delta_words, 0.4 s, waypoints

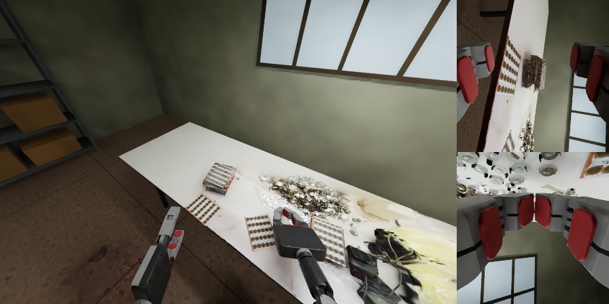R 257 671 418, 9 48 88, -99 -3 11, 9. L -210 618 333, 3 25 97, 3 -97 25, 106. Base. Camera 713, 0 61 79, 100 0 0

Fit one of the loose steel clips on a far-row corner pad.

R left 11 down 3 near 6 tipaway 0 close 1
